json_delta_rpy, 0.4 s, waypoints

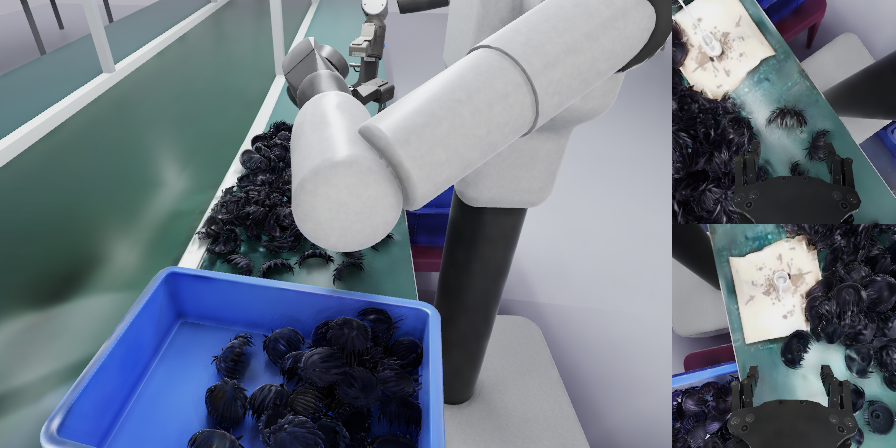R 220 -390 106, 9 46 -88, 98 -19 1, 72. L 219 -45 104, -27 -38 -88, -81 58 0, 72. Camera 229 689 537, 5 -81 -58, -100 -5 0

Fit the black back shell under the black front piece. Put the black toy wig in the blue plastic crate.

{"right": {"position": {"x": 9.1, "y": 10.5, "z": -22.3}, "rotation": {"roll": 0.2, "pitch": 0.1, "yaw": -27.6}}, "left": {"position": {"x": -8.2, "y": -13.2, "z": -13.5}, "rotation": {"roll": -0.1, "pitch": -0.2, "yaw": -13.9}}}
